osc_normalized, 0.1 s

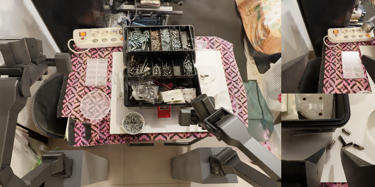R 193 -235 50, 45 -2 -89, -4 -100 0, 24. L 349 308 257, 77 -1 -64, -2 -100 0, 86. Camera -20 15 848, 36 -2 -93, -2 -100 1

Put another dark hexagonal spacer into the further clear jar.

[0.000, -0.003, 0.004, 0.000, 0.000, 0.000, 0.47, 0.000, 0.000, 0.000, 0.000, 0.000, 0.000, -1.00]
